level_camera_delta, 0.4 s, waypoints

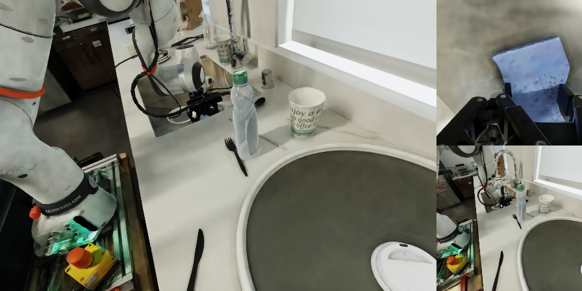R -159 577 779, 0 100 -1, -96 0 -28, 53. Camera 415, -12 67 73, 98 18 0

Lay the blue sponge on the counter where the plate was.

R499460500500500501477
